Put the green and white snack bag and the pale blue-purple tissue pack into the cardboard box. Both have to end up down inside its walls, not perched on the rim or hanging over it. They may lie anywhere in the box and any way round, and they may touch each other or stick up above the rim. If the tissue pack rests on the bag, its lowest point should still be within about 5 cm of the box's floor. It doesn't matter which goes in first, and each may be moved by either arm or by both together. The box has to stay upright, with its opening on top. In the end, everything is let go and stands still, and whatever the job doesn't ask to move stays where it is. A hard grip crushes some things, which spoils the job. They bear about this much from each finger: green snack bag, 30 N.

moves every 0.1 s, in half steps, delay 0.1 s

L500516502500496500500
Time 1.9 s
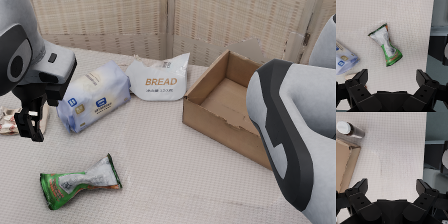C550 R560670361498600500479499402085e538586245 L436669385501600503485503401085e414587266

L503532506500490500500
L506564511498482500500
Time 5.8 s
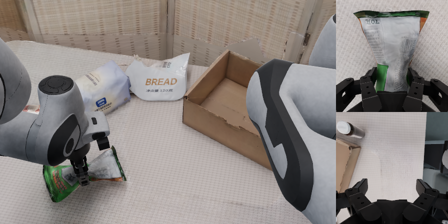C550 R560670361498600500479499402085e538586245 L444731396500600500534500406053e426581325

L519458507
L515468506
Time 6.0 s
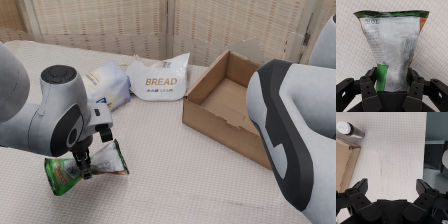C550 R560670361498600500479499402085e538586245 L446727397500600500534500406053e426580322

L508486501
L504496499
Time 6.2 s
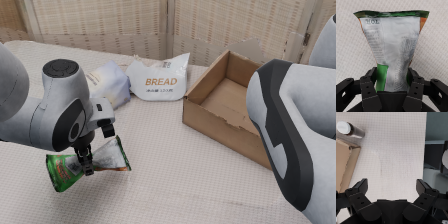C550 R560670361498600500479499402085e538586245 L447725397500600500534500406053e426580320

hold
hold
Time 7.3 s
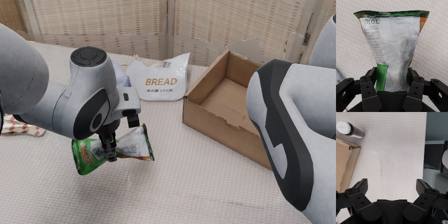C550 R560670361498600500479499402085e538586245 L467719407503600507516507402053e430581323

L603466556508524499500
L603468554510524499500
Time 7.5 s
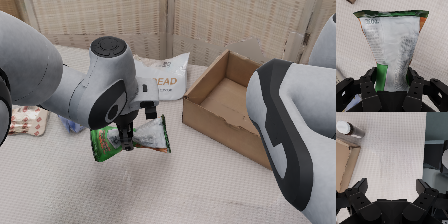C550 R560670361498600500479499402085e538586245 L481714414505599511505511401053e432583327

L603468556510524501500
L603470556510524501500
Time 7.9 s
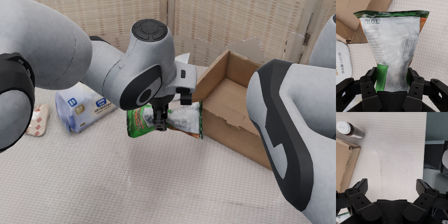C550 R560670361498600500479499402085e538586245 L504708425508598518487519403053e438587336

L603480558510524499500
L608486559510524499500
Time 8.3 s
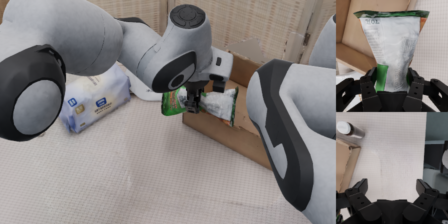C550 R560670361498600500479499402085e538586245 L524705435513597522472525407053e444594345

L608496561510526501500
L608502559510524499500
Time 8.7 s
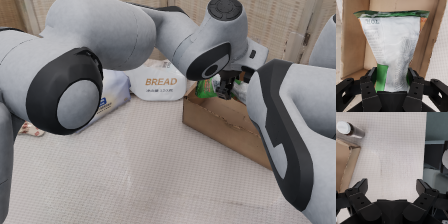C550 R560670361498600500479499402085e538586245 L547706447519594527455533417053e454607355

L604522560512526500500
L580550551508516501500
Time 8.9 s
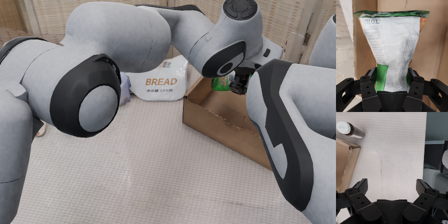C550 R560670361498600500479499402085e538586245 L558708452523593529447537423053e460616360

L556570540502506502500
L526588529
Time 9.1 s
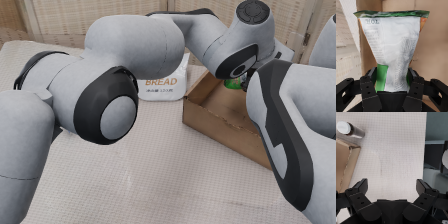C550 R560670361498600500479499402085e538586245 L564719456523593529445537425053e465629364

L513590522
L507576517
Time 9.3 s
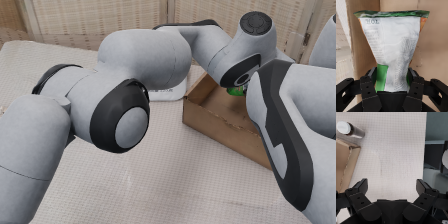C550 R560670361498600500479499402085e538586245 L565728458523593529445537425053e468636365

L508562515
L508546515
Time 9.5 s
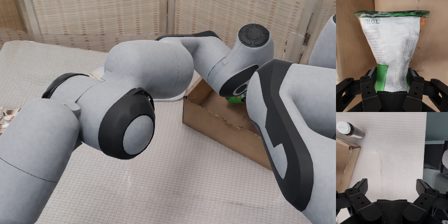C550 R560670361498600500479499402085e538586245 L566734459523593529445537425053e469640366

L508540513
L503522510
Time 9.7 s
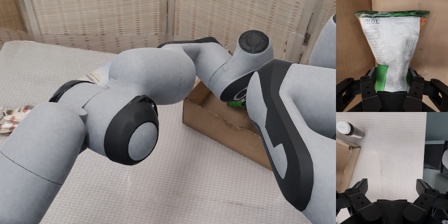C550 R560670361498600500479499402085e538586245 L567739460523593529445537425053e470646366

L501504506
L499492504
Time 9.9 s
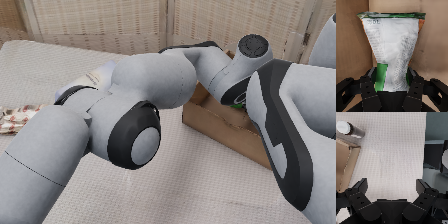C550 R560670361498600500479499402085e538586245 L567739460523593529445537425053e470647366

L498494502
hold
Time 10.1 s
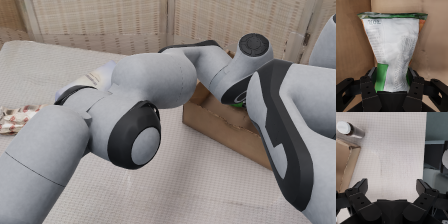C550 R560670361498600500479499402085e538586245 L567739460523593529445537425053e470647366

hold
L498498500500500500514
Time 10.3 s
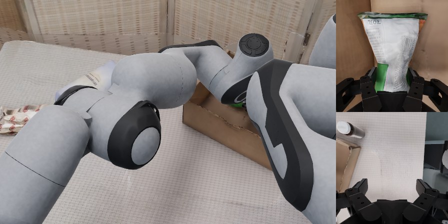C550 R560670361498600500479499402085e538586245 L567739460523593529445537425055e470646366

L498496500500500500514
L495478495500500500511
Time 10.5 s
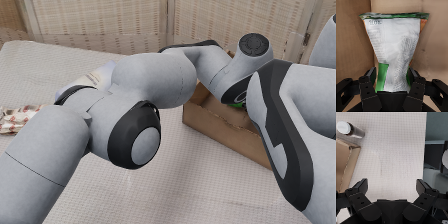C550 R560670361498600500479499402085e538586245 L567738460523593529445537425066e470646366

L490462487
L481436479
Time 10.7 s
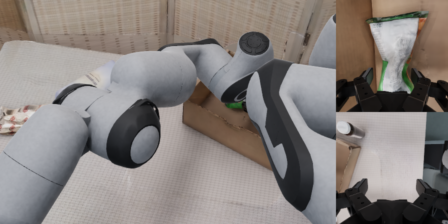C550 R560670361498600500479499402085e538586245 L566733459523593529445537425067e469640366

L476422475
L464410473496490499500
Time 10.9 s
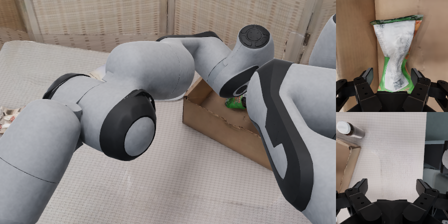C550 R560670361498600500479499402085e538586245 L563724457523593529446537424067e466631364

L458406474494478499500
L438410477490468499518
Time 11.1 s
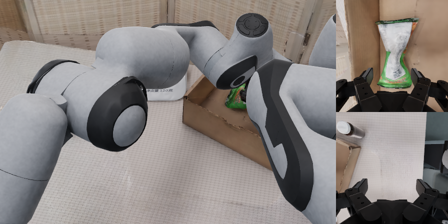C550 R560670361498600500479499402085e538586245 L558713455520594529454535418069e463621361

L426414478488462500518
L402444490488462500515
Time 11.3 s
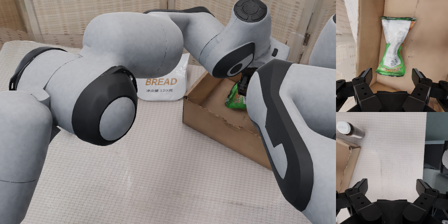C550 R560670361498600500479499402085e538586245 L553706453517595528464532413079e460614358

L387468498488464500506
R493502505500494500460 L379500503490466499500
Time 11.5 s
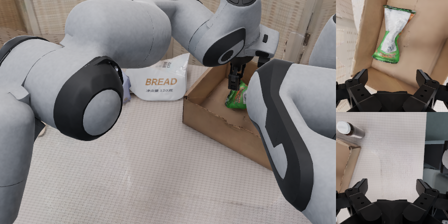C550 R560670361498600500479499402085e538586245 L541702453513596526476528407085e455608356

R486504512500488500460 L380510505490468499500
R469510527500478500460 L384512507492470499500
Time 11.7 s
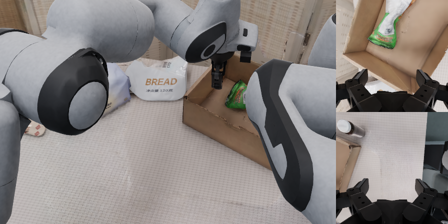C550 R557671362498600500486499401068e539585246 L524703455509597523491524403085e450603354

R461512536500470500460 L386510506490470499500
R446516546500462500460 L384510509490468499500
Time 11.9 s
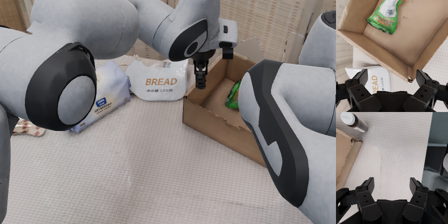C550 R553672366498600499499499400049e541584250 L512705456507598520503520402085e446600353

R441516551500456500460 L384510507490468499500
R435518556500454500460 L384510509490468499500
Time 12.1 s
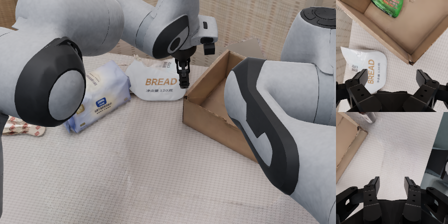C550 R546674371499600499516499401030e543582255 L499706457505598517515516402085e442598352

R438518558500454500465 L384510507490468499500
R437518556500454500474 L386510508490468499500
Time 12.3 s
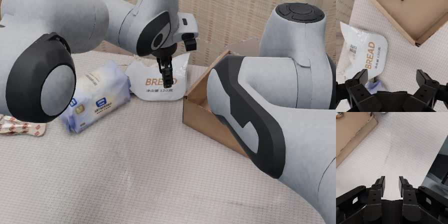C550 R539676377499600499533499406012e544580262 L487707458503599514527512404085e439597352

R437516554500454500484 L386510508492468499500
R437516554500454500493 L384512509490468499500
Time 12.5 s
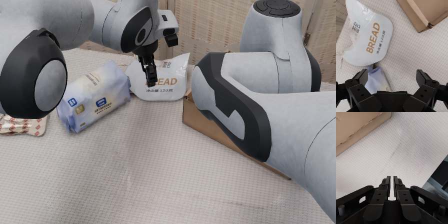C550 R534678381500600499546499411001e544579267 L477707459502599511536510407085e437596352

R437518556500454500500 L384510509490468499500
R439518555500454500500 L386510508490468499500
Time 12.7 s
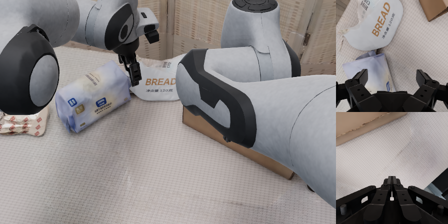C550 R527680386500600499561499420001e544578274 L465709460501600507547506412085e434596352

R439518555502454500500 L390508510492470499500
R448514548502460500499 L410508507492474499500
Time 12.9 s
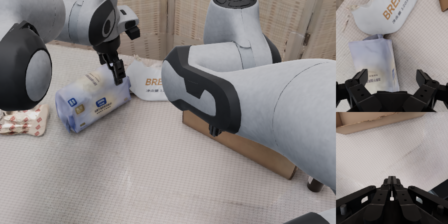C550 R521682392500600500574500432001e543578281 L452709461500600504557503418085e431596353

R457512539500468500499 L426508509492480501500
R473508526500478500499 L458506506494488501500
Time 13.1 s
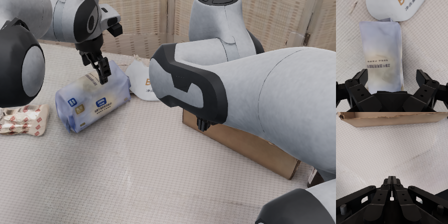C550 R516683395500600500581500442001e542578286 L444710461500600502563501423085e429596354

R483504521500486500499 L475504506498492500500
R495502509500494500499 L492502501
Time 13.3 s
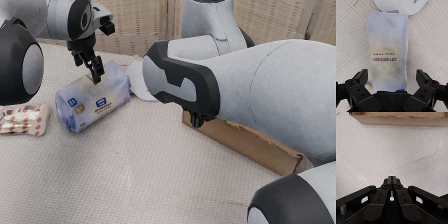C550 R514684397500600500585500447001e541578289 L441710462500600501566500425085e428597355

R499500504
hold
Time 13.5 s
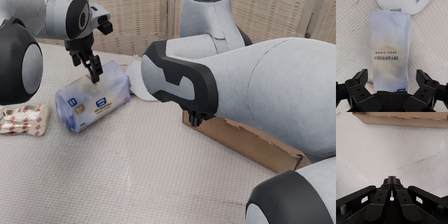C550 R514684398500600500585500447001e541579289 L441711462500600500566500425085e428597355

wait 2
L499518504500498500500
L495536507
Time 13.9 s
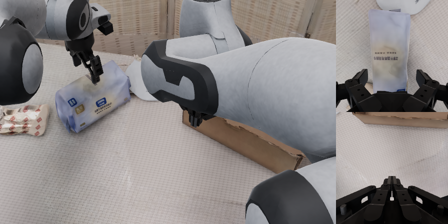C550 R514684398500600500585500447001e541579289 L441712462500600501567500425085e428598356

L493556509500496500500
L493562509
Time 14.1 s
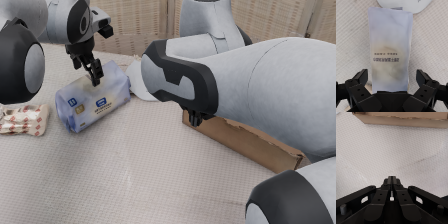C550 R514683398500600500585500447001e541579289 L440719463500600500568500426085e428600358

L497552507
L501546504
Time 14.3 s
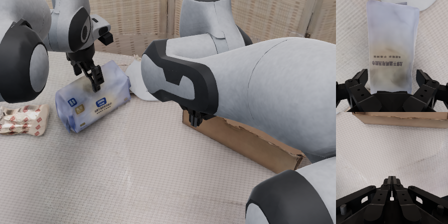C550 R514683398500600500585500447001e541579289 L440723463500600500568500427085e429602360

R497504507500494500499 L501536504
R495506511500486500499 L500534502
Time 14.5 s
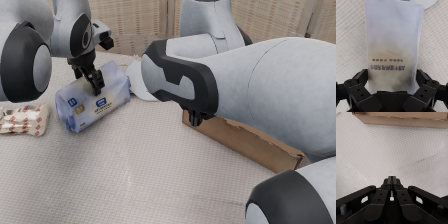C550 R514684398500600500586500450001e541579290 L439726463500600501568501427085e429603361

R487512524500474500499 L502526500
R481514533500466500499 L502518500
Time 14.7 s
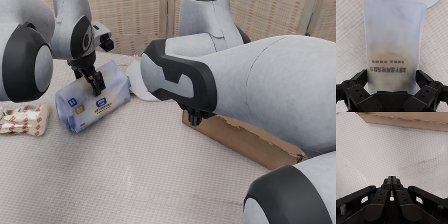C550 R513685400500600500590500456001e540579292 L440728463500600501568501427085e429604362

R476520542500460500499 L506512485500510498500
R476522544500454500499 L512512470500518498500
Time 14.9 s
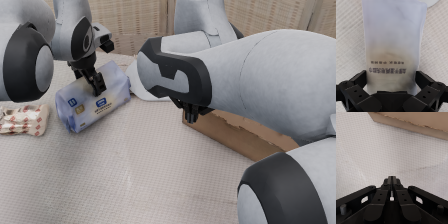C550 R510687405500600499597499475001e539580298 L440727463500600501565501424085e429603361

R476520544500452500499 L517512453498526500500
R476518542500454500499 L518514443496528501500
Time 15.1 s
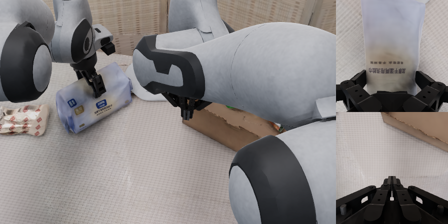C550 R508689409501600499600499492001e538582303 L442727459500600501557501418085e429601359

R477518540500454500499 L516512445496528501500
R479520537500452500499 L513514450498528500500
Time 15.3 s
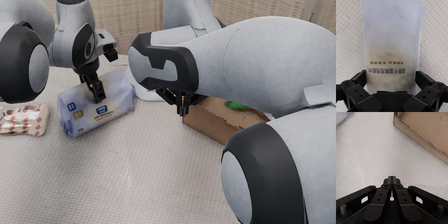C550 R506692413501600499599499510001e537583308 L444727454500600501548501412085e429599357

R479518537503452504499 L512514454498528500500
R479518537505454505499 L512512458498528500500
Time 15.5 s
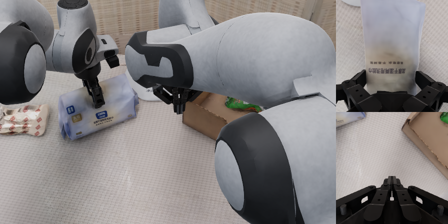C550 R504693417500600501596500528001e536585311 L445727451500600501538501408085e428597355

R481518533505454505499 L510512458498528498500
R480520531503452506499 L510512460498530500500
